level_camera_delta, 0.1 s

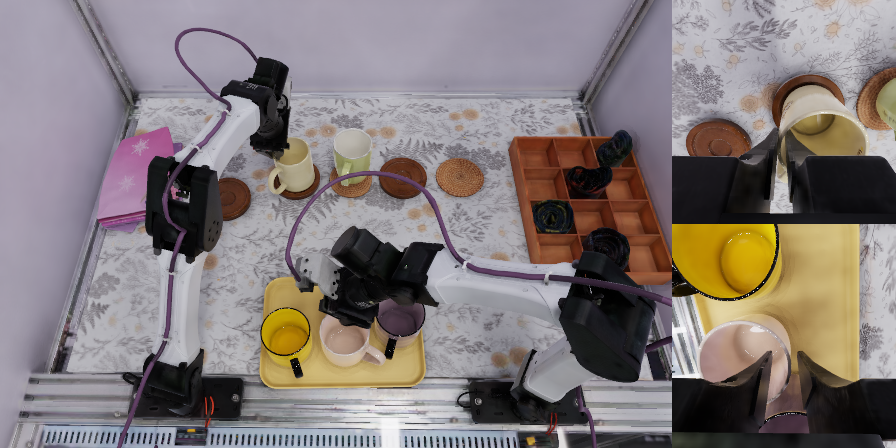R -2 871 327, -57 82 5, 11 2 99, 29. L -148 863 693, 5 90 44, 99 0 -11, 7. Camera 954, -2 86 51, 100 2 0

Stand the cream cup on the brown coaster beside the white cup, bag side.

R498502503501500501500 L500500500500500500493
